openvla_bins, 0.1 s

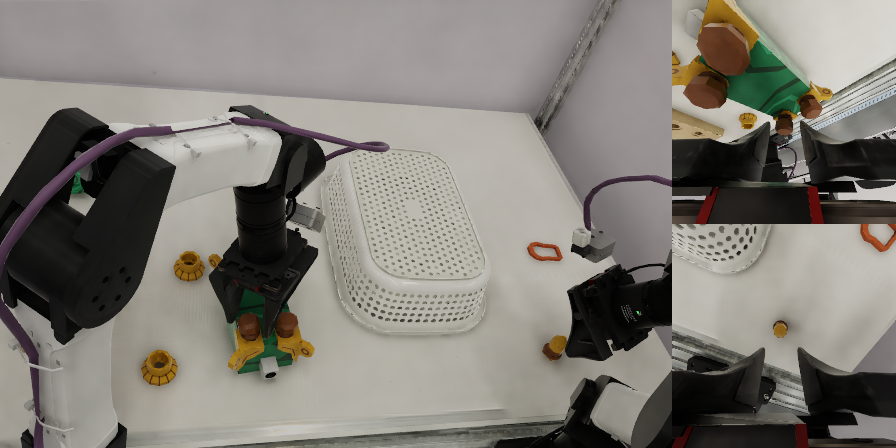R 353 164 863, -42 24 87, 82 -30 48, 53. L -104 117 760, -3 75 66, 90 30 -30, 49. Camera 731, 19 -68 -71

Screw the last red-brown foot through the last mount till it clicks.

128 128 128 128 128 128 149 127 127 129 128 126 127 128
